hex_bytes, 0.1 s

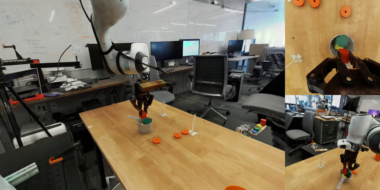R -14 319 687, 0 100 -1, -83 0 -55, 28. Camera 425, -2 31 95, 100 5 0

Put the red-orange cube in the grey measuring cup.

7F87F082D800800800FFE
